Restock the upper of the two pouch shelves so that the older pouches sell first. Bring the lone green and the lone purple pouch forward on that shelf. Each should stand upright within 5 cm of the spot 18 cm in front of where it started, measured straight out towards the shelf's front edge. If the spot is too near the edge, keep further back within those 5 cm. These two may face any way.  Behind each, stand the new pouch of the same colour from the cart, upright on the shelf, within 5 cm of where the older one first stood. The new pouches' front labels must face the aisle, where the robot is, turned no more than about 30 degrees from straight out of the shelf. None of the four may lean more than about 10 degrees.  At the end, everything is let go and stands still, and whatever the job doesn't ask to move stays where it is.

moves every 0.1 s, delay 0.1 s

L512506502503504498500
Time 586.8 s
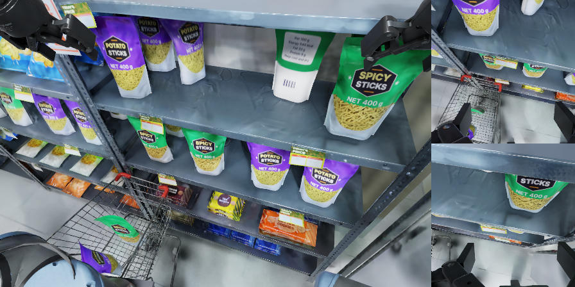C547 R573562344507588548599500486087 L424560365506586551599500489088

L525512504506509496500
L545523508511517493500
L556528510514521491500
L564532511516523490500
L565531510516523490500
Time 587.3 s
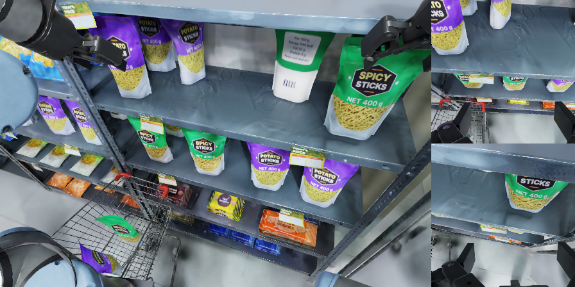C547 R573562344507588548599500486087 L444570368528574561593494464088

L564531510516523490500
L563532510515523490500
L560530509515522491500
L557529509514521492500
L555528511514520492500
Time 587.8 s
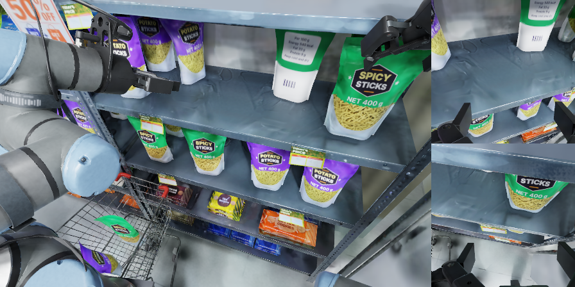C547 R573562344507588548599500486087 L474584373563550560571494430088

L555528513513519491500
L555525523512516491500
L555523532511514491500
L551516546509509492500
L546512552507505492500
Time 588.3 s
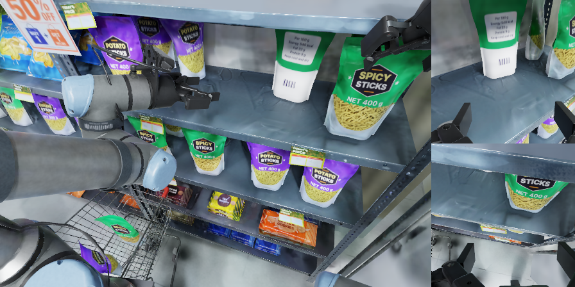C547 R573562344507588548599500486087 L497594385580531551554499416088

L541507559505501493500
L540508560505500493500
L538506560505500493500
L538506558504500493500
L530504546503500495500
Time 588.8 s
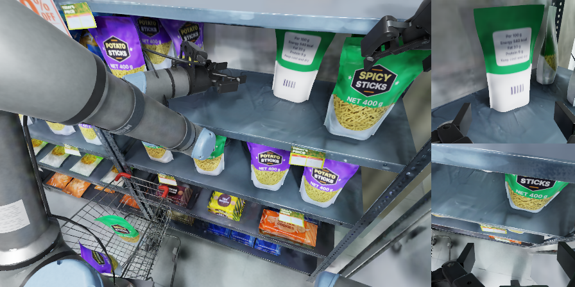C547 R573562344507588548599500486087 L515597411583518552553500415088

L523504535502500496500
L511502516
L505501507
hold
hold
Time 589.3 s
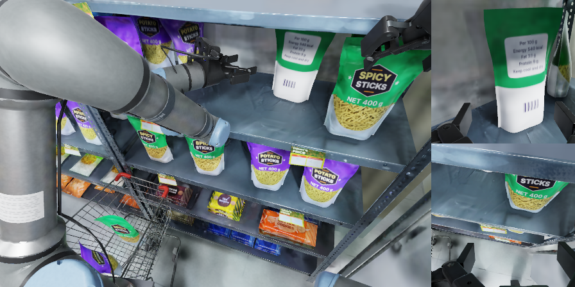C547 R573562344507588548599500486087 L521598420584514553553500415088

L511500509500508500500
L523501518500515500500
L539504531501526500500
L546506536500531500500
L549505537500531500500
L548504532500527500500
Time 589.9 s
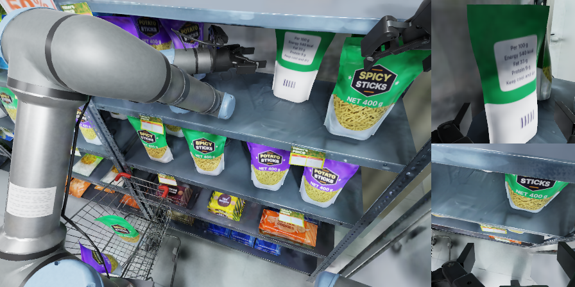C547 R573562344507588548599500486087 L537599433597514518518500402088

L546503521500518500500
L543502514500511500500
L541502503500504500500
L540502499
L525502487
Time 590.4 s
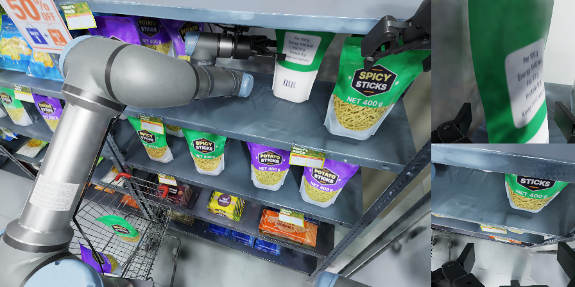C547 R573562344507588548599500486087 L557599438599514501501500400088

L510501478
L499501472500500500460
L498498473500500500460
L499498484500500500460
L500498493500500500460
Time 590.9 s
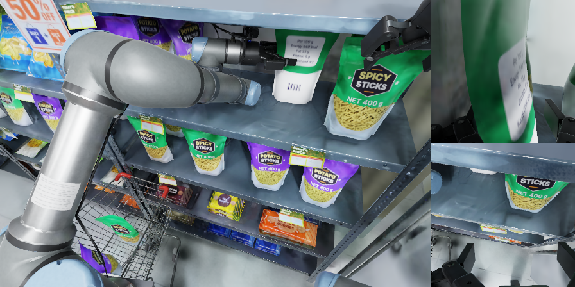C547 R573562344507588548599500486087 L558600428599514501501500400055

L501498500500500500460
L501499500500500500460
L501499500500500500461
L500499500500500500462
L500499500500500500462
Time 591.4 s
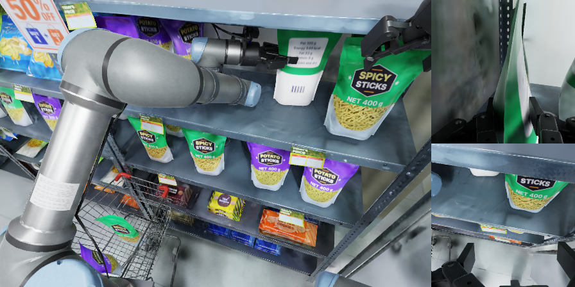C547 R573562344507588548599500486087 L559600428599514501501500400039

hold
L493491497501498497490
L487482495501495494490
L485484483501484495490
L488492474500474498490
L490499465500468500490
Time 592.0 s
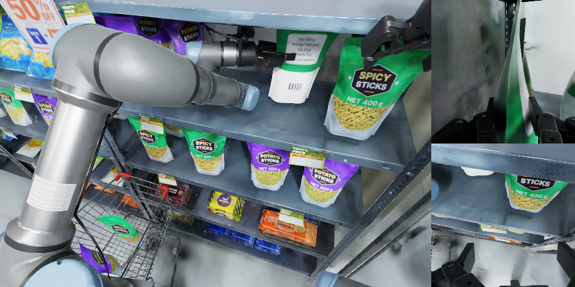C547 R573562344507588548599500486087 L555596423598509518518500402038

L490497467500468499490
L491499468500469500490
L491498469500470500490
L491498470500472500490
L491499470500473500490
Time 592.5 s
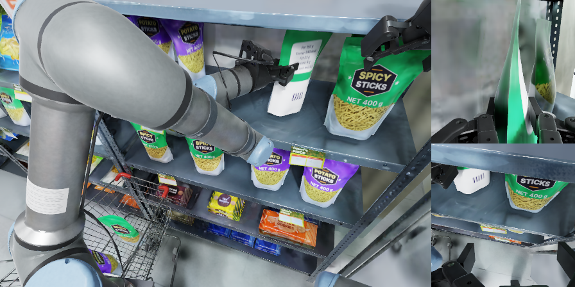C547 R573562344507588548599500486087 L550595409578509562562500422037

L491499471500473500490
L491499471500473500490
L491500473500475500490
L491501474500478500490
L492507479498486501490
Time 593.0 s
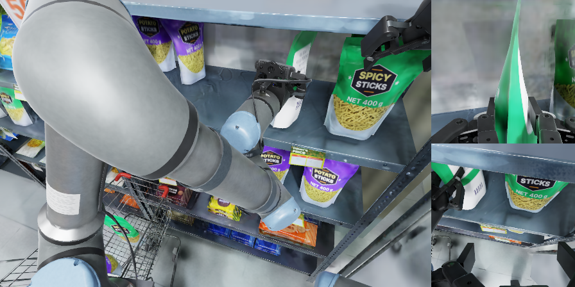C547 R573562344507588548599500486087 L546595396547509588588501453037

L493512483497493501490
L496510492497498501490
L498506496
L499501500500500501534
L499501500500500501534
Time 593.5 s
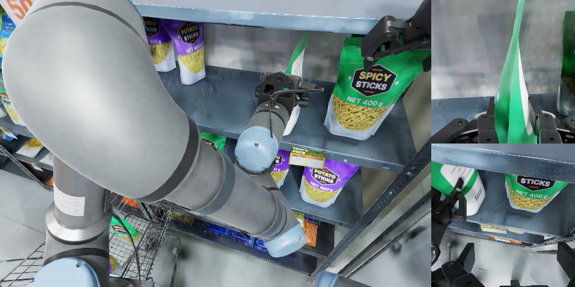C547 R573562344507588548599500486087 L545598392541512590591500459036

L500501500500500500534
L500501500500500500526
L500500500500500500514
hold
hold
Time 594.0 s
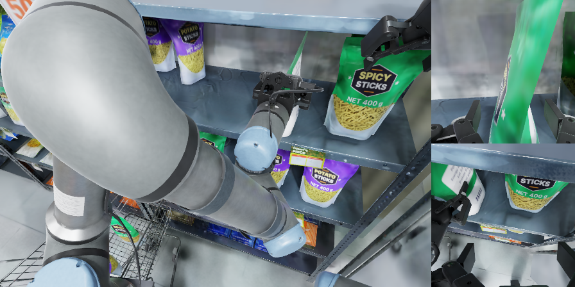C547 R573562344507588548599500486087 L545598392541512590591500459070

hold
hold
L494499487
L488499474
L474498455498500501500
L466497447497500502500
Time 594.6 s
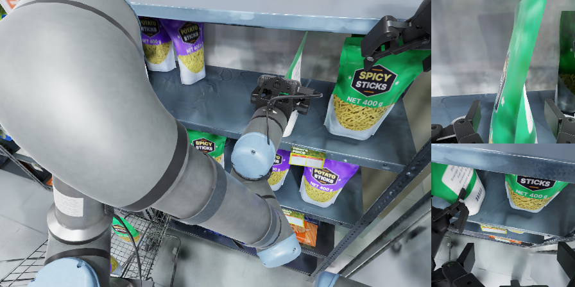C547 R573562344507588548599500486087 L541598384541513590591501459070

L453498455491501505500
L448501469486502507500
L444502482482503509500
L446503485482503509500
L446503487482502509500
